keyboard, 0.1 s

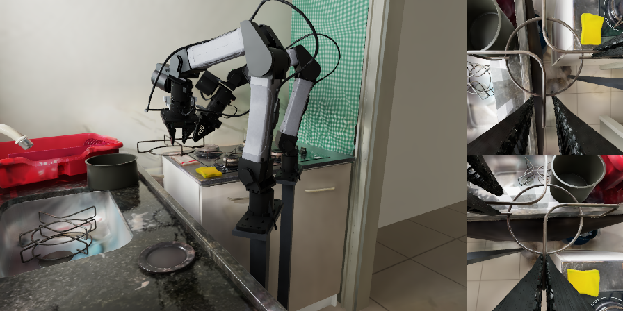R -128 193 1056, -53 80 -27, -44 1 90, 5. L -172 182 952, -15 93 33, 91 0 42, 33. Camera 348, 0 23 97, 100 0 0

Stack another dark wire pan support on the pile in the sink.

R> x5 L> r1
